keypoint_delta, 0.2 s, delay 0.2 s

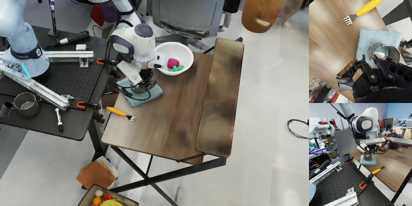R -32 1151 882, 0 100 0, -63 0 78, 33. Camera 1220, 1 83 57, 100 -1 0

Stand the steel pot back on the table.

R500501500480500526521501475
